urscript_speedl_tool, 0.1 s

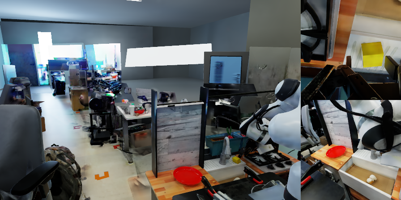R 654 687 1209, -23 91 36, -86 -1 -51, 58. Camera 747, 0 23 97, 100 0 0

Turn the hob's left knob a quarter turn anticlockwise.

speedl(in_tool([0.126, -0.133, -0.060, 0.20, 0.43, 1.04]), a=5)
rq_move(87)
